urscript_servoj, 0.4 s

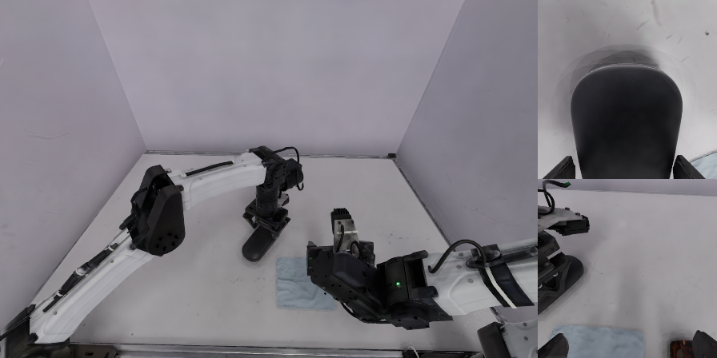R joints 74 87 38 -8 55 50, 219 -142 126, 88 8 -47, 10 -100 1, 90. L joints -50 154 145 -82 1 -19, 322 13 39, -2 2 -100, -53 -85 -1, 67. Camera -92 5 594, 76 0 -65, 2 -100 2
servoj([1.2910, 1.5208, 0.6704, -0.1391, 0.9669, 0.8743]) # right
rq_move(0) # right
servoj([-0.8761, 2.6918, 2.5267, -1.4298, 0.0146, -0.3287]) # left
rq_move(65) # left

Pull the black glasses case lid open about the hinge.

servoj([-0.8761, 2.6954, 2.5355, -1.4297, 0.0126, -0.3287]) # left
rq_move(117) # left
